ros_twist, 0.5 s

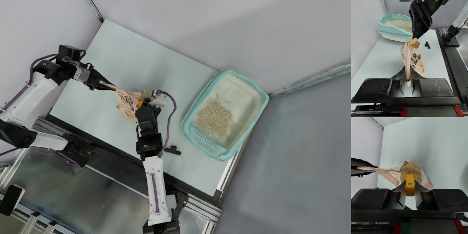R 373 2 233, 65 49 -58, 22 -85 -47, 21. L 379 166 253, 14 -97 -18, -99 -14 -1, 11. Camera 313 -176 907, 11 4 -99, 44 -90 1

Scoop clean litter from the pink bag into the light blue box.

right_twist: {linear: {x: -0.004, y: -0.006, z: -0.003}, angular: {x: 0.03, y: 0.00, z: -0.16}}
right_gripper: {position: 0.000}
left_twist: {linear: {x: 0.000, y: 0.000, z: 0.000}, angular: {x: 0.00, y: 0.00, z: 0.00}}
left_gripper: {position: 0.000}
